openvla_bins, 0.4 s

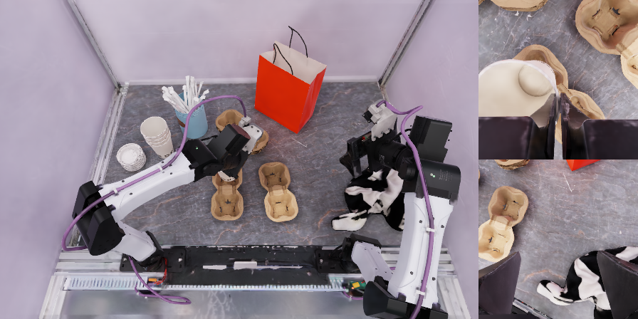R 302 -21 748, -38 -35 86, 87 -44 21, 85. L -6 18 886, 38 -7 92, 77 58 -27, 4. Camera 953, -3 -49 -87

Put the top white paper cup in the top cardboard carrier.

128 128 128 128 128 128 255 128 128 128 128 128 128 5
